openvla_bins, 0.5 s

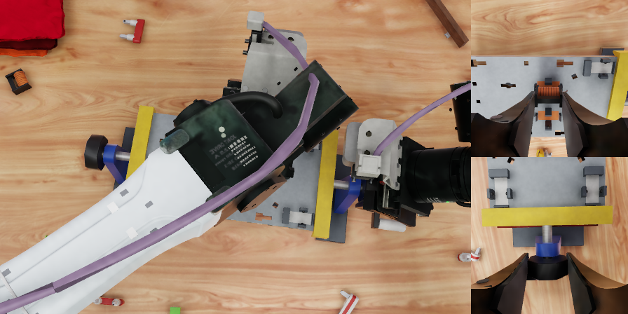R 163 37 648, -70 7 71, 14 -96 23, 44. L 26 -14 630, 7 -28 96, 99 14 -3, 30. Camera 755, 0 -24 -97

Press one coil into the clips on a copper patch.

128 127 128 130 128 126 0 128 129 131 126 125 129 0
